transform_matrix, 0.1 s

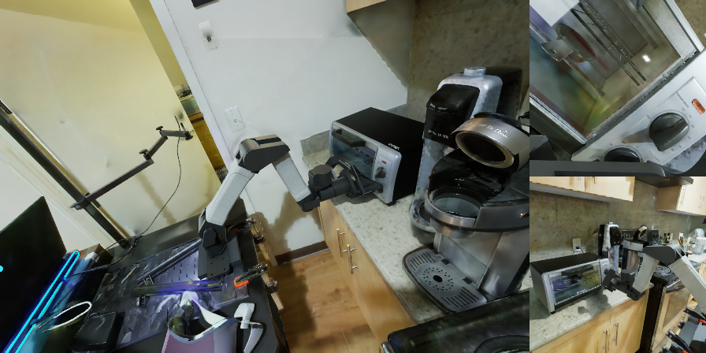R 573 -21 80, 100 -1 -8, 5 -67 74, 51. Camera 201 -521 602, 5 85 -53, 93 -24 -29
matrix: 0.060 0.053 0.997 0.573 0.744 -0.668 -0.010 -0.021 0.665 0.742 -0.079 0.080; gripper: 0.051

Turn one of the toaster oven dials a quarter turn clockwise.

matrix: 0.054 0.058 0.997 0.573 0.744 -0.668 -0.001 -0.020 0.666 0.741 -0.079 0.079; gripper: 0.025
